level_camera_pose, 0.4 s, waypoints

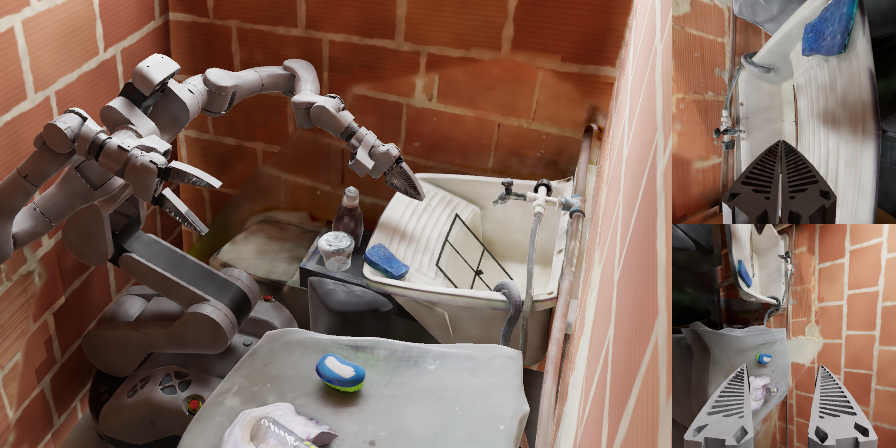R -256 796 1221, 87 35 -34, 32 -94 -15, 119. L 224 1025 1630, 74 58 -34, -53 82 22, 0. Camera 1088, 0 56 83, 100 0 0
R436699555587535466532406485119 L556756658574558466447582522000

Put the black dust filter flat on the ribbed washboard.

L558759656573560467445580522015
